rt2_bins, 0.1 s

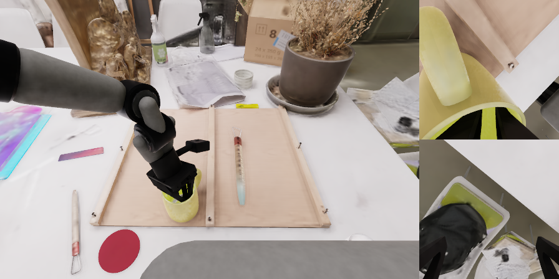R 378 -519 309, 0 0 -100, 77 64 0, 89. L 293 120 71, -27 -32 -91, -58 -70 42, 13. Base. Camera 65 60 503, 69 1 -72, 1 -100 -1

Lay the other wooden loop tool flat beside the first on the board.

0 128 128 128 128 128 128 2 128 128 128 128 128 128 192 128 128 128
